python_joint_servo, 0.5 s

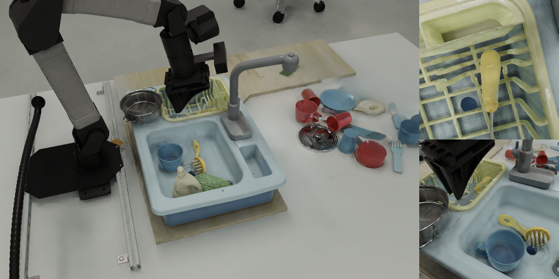R joints 13 80 58 -58 6 28, 225 52 97, 20 -7 -98, -28 -96 1, 24. Camera 81 -704 701, 21 70 -68, 96 -29 0
arm.servo_j([0.220, 1.393, 1.017, -1.006, 0.113, 0.492])
arm.gripper.move(0.024)

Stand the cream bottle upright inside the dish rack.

arm.servo_j([-0.102, 1.306, 1.267, -1.302, 0.056, 0.194])
